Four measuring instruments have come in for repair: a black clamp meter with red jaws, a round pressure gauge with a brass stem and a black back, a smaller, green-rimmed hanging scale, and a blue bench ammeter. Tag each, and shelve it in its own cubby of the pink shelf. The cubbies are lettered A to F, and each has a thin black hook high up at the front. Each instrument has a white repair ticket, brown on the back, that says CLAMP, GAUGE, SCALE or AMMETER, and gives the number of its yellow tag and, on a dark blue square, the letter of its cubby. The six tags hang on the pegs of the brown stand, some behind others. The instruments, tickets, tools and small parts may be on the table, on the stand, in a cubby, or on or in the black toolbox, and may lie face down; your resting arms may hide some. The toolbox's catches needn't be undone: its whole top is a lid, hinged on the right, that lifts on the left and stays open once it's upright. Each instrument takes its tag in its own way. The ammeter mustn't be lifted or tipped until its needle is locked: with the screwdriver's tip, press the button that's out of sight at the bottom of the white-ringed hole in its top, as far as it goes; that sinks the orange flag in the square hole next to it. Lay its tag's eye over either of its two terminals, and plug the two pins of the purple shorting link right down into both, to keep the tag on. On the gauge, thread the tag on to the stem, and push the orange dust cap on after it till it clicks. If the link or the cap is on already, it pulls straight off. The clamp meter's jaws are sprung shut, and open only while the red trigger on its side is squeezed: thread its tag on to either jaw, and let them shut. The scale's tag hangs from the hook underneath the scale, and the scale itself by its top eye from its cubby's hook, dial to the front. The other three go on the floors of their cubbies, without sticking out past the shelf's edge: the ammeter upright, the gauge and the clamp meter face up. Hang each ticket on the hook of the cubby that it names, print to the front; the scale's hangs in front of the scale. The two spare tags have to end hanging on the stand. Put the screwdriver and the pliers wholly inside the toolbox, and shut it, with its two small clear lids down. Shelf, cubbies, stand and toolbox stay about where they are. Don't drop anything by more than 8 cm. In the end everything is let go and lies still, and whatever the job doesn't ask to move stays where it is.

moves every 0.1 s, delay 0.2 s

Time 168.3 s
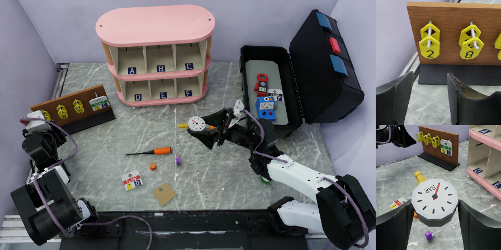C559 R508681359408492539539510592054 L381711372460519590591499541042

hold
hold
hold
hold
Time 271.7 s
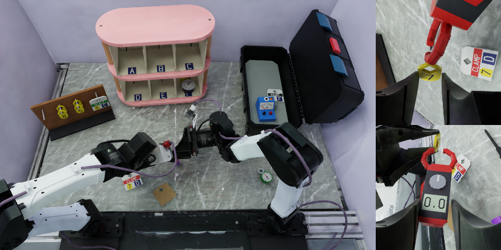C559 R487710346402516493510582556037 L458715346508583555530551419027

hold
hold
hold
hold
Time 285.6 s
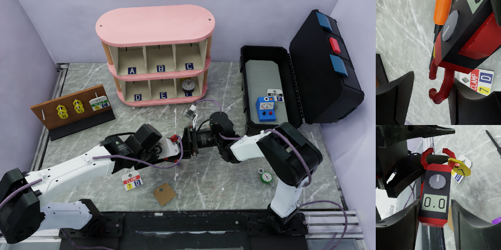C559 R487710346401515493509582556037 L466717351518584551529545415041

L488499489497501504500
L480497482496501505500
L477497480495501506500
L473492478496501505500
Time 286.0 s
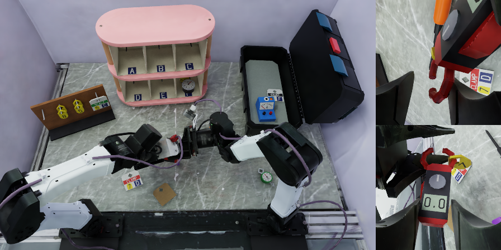C559 R487710346401516493509582556037 L465716350518584550528545415041

L470491477495501505500
L473488480497501503500
L478486484499502501500
L486492489499503502500
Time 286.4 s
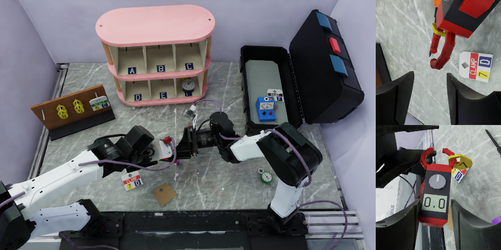C559 R487710346401516493509582556037 L459711346517584551530545416041

L491498492498503503500
L494503494497503504500
L496503495497502504500
L497503496497502503500
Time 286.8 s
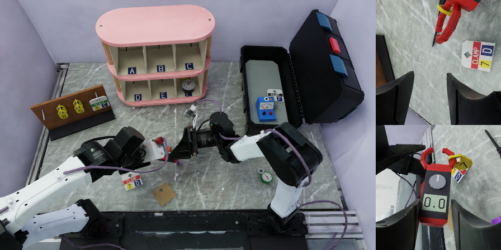C559 R487710346401516494510582556037 L456708344518583553531546417041

L497503496497502503500
L498502497498502503500
L498502498498502502500
hold
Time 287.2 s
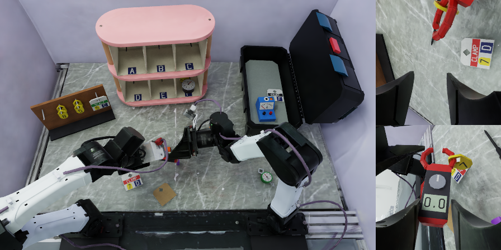C559 R487710346401516494510582556037 L455709343517584551529545416041

hold
hold
hold
hold
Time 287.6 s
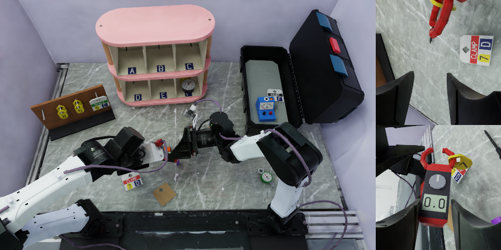C559 R487710346401516494510582556037 L455709343517585550527545415041

R497508509505507494490 L491494491499499502500
R494515518510514489490 L481488482496499504500
R487515529516523484490 L472474474497500504500
R480506534522527483490 L467462469498500502500
R475496540527530483490 L464457466
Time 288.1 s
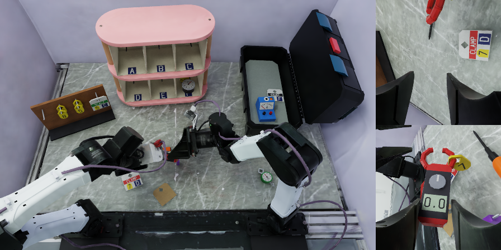C559 R486716350403525504523579557037 L452706340516586548526544414041

R474491546530533484490 L462458465497500503500
R477492550531536483490 L471468472497500503500
R479493551531538483490 L479475481499500501500
R481496552530539482490 L488489488
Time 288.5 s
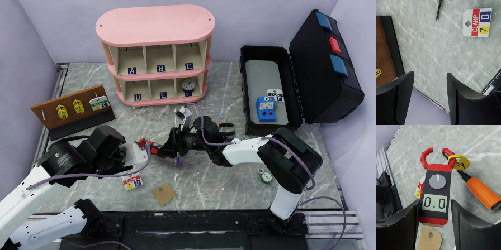C559 R475716359415535538552554566037 L443688332518584552528546416041

R483501552529540481490 L493497493
R486503551527540480490 L496502495
R489500549527541480490 L498502497
R490497546526540481490 L499501498
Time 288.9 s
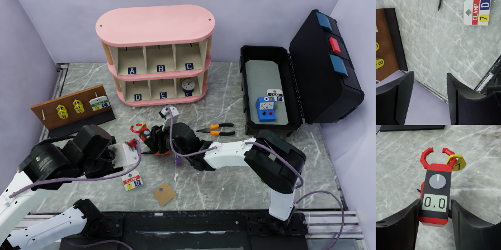C559 R467717369435535567576529559037 L441686330518584551528546416041

R490496543526540483490
R487497537520532488490
R484499532514524493490
R493496522509516497490
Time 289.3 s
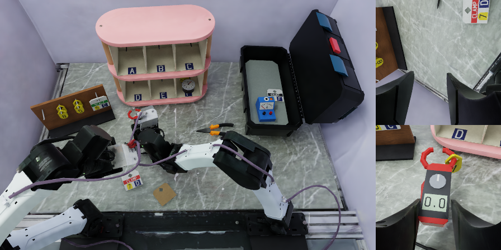C559 R457719382467523592594502534037 L441686330518584551528545415041

R500492513505510499490
R505493505503507499490
R504493502502505500490
R503493502502504500490
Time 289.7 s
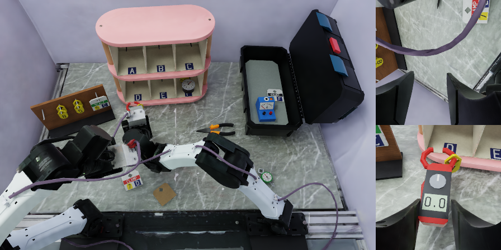C559 R456719386475519595597498526037 L441686330518584551528545415041

R502494501502503500490
R501496501
R500497500
R499498499
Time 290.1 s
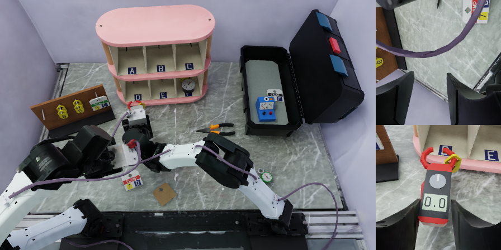C559 R457718387478518596597497523037 L441686330518584551528545415041

R498499499
R498500498
R498500499
hold
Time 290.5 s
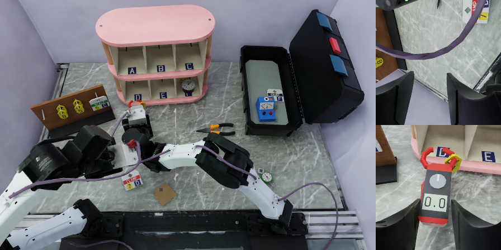C559 R457718387478517596597497523037 L441686330518584551528545415041

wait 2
R498503510499499501490
R497506520
R498507532
R500508540500501500490
R504508547500502499490
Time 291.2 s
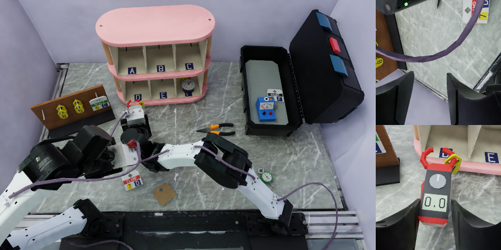C559 R454718390478517596597499523037 L441686330518584551528545415041

R504506548501503499490
R502506545500502498490
R501507543500502497490
R500507543499501497490
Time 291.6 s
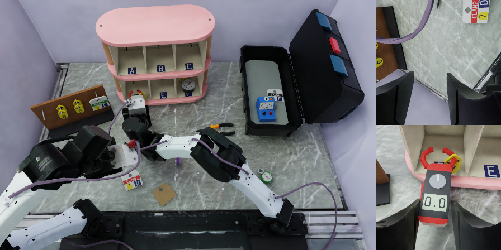C559 R455719403482514597598500518037 L441686330518584551528545415041

R501507543500502497490
R502509540
R502510536499500498490
R502514525498499497490
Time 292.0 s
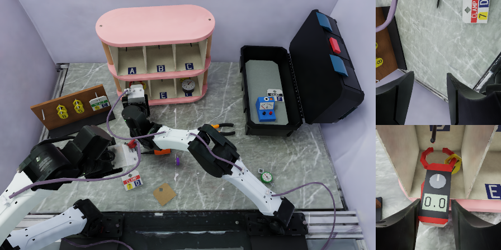C559 R454719417486511599599501513037 L441686330518584551528545415041

R502517518497498497490
R498519509496495497490
R494519504496492497490
R494515503496492498490
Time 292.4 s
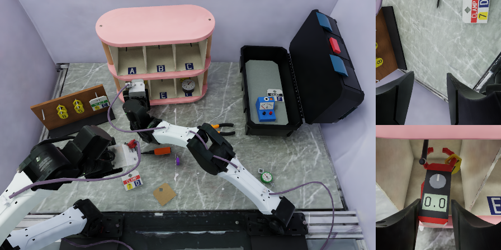C559 R453722421487511599599501513037 L441686330518584551528545415041

R494512503496491499490
R494511503496490499490
R495511503496491498490
R496512503496490498490
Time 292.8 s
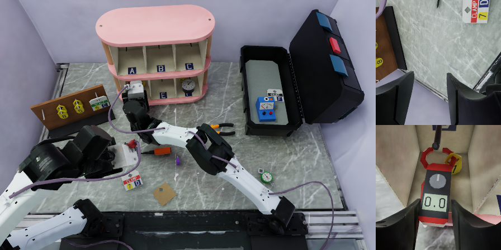C559 R450724420480513597598500520037 L441686330518584551528545415041

R496513502496489498490
R497513502496490497490
R501513502496491497490
R503512501496492497490
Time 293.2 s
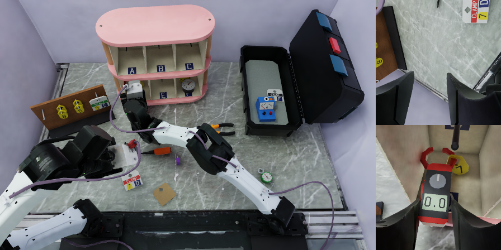C559 R448724420474514595596501527037 L441686330518584551528545415041

R503512499496493497490
R502506499497494498490
R501500500498495499490
R501500500498495499490
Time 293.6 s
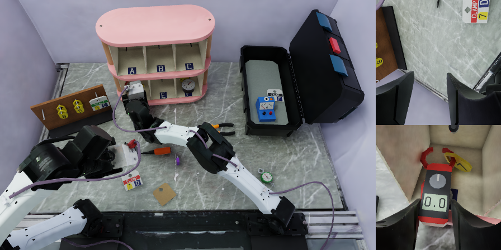C559 R449727420471516594596500529037 L441686330518584551528545415041

R501500500498495499490
R501500500498495499490
R500501500498496499490
R499501499498498499514
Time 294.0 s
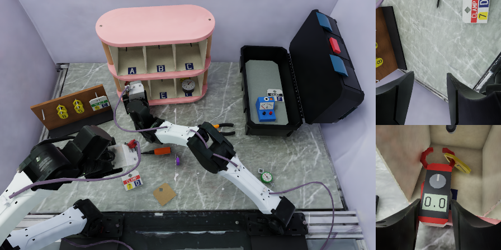C559 R449727421469517594595500532037 L441686330518584551528545415041

R499501498
R499501498499499499506
R502500499499501499494
R503499500
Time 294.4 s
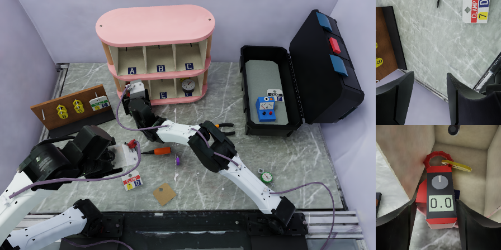C559 R448728420465518592594500535047 L441686330518584551528545415041

R503499500
R502499500500502500506
R502499500500502500506
R502499500500502500510
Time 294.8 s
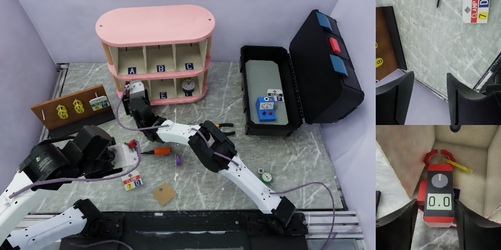C559 R448728420466519592594500535047 L441686330518584551528545415041

R501498500501502501506
R501496501
R501495502502502502500
R501495502502501502511
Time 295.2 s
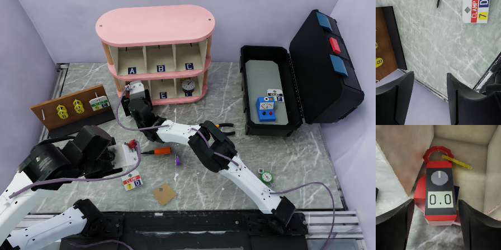C559 R449730420466520592594498535057 L441686330518584551528545415041

R500495502502501502511
R499495501502500502508
R498495501
R498496501
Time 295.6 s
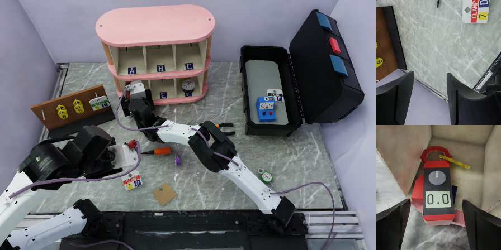C559 R450729420468520593594498533067 L441686330518584551528545415041

R499498501
R501493491501501501500
R503488482502502502500
R505487475
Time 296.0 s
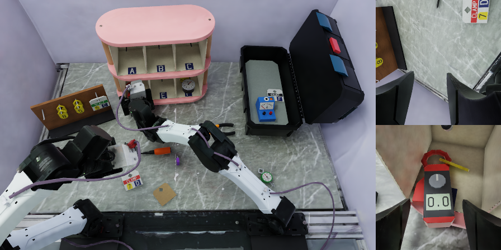C559 R450729420468518593594499533067 L441686330518584551528545415041

R500483473501501502500
R497483474
R497488481
R499495485500500501500
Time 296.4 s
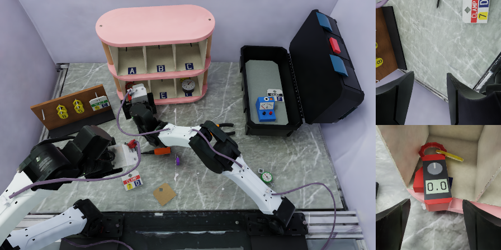C559 R452725413469518593595498532067 L441686330518584551528545415041

R500499488
R500502487499499500500
R498500486
R497497486
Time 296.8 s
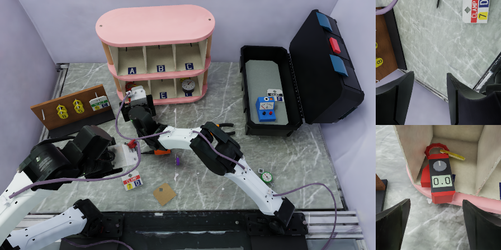C559 R452725410469517594595498532067 L441686330518584551528545415041

R496495487499499501500
R496496489
R497497492
R498500494
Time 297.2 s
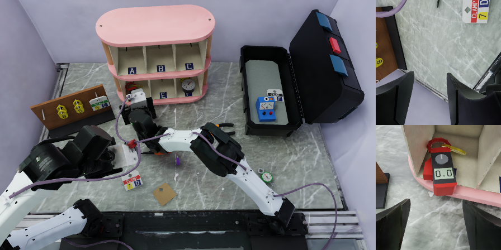C559 R452724407468517593595498533067 L441686330518584551528545415041

R499503495
R498503496
R498503496
R498502496
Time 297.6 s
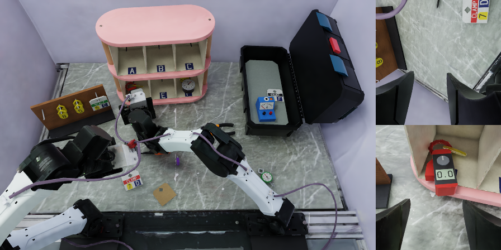C559 R452723407468517593595499532067 L441686330518584551528545415041

R498502497
R499502498
R501502499
R501502500
